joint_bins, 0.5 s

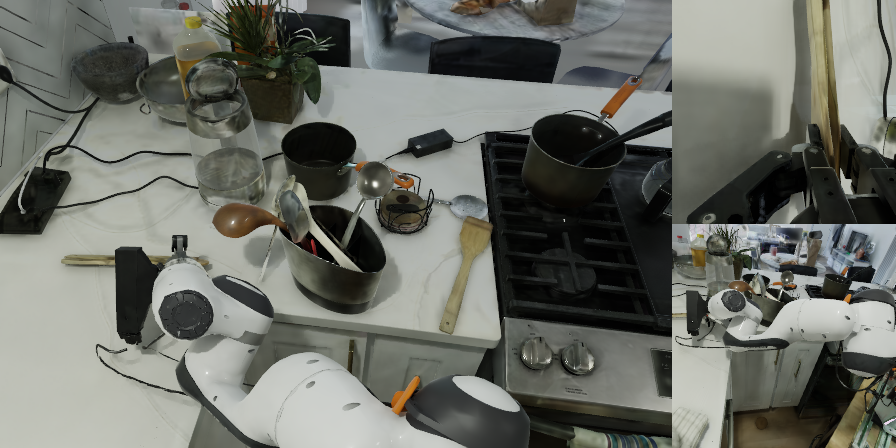R joints 54 65 -49 -71 9 167 153, 861 315 32, 80 -11 -59, 51 -38 77, 12. Camera 177 388 791, 57 -38 -73, -55 -84 0

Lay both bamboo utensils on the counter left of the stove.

130 130 125 128 134 128 125 1
